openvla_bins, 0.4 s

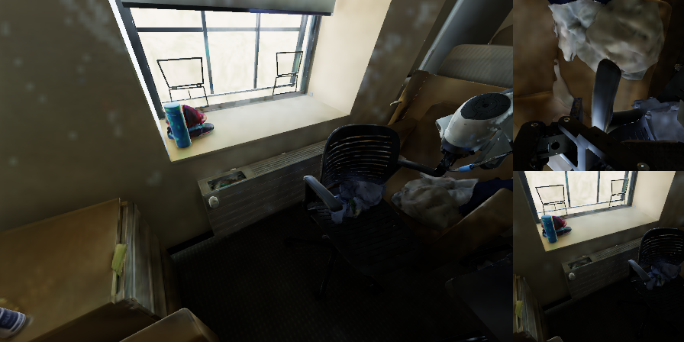R 727 -35 671, 57 33 75, -56 82 7, 89. Camera 783, 1 -76 -65

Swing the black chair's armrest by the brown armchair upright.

153 146 179 130 131 80 255
